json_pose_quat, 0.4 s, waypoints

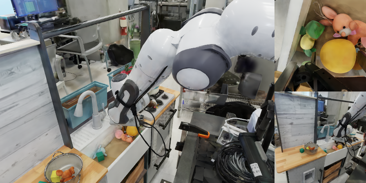R 632 -237 -44, -6 -23 -97, 97 23 -12, 73. Camera 279 464 635, 36 -79 -50, -91 -42 0
{"arm": {"position": [0.632, -0.237, -0.044], "rotation": [0.048, 0.610, 0.783, -0.112], "gripper": 0.073}}

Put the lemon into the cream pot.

{"arm": {"position": [0.633, -0.238, -0.050], "rotation": [0.047, 0.610, 0.783, -0.111], "gripper": 0.029}}
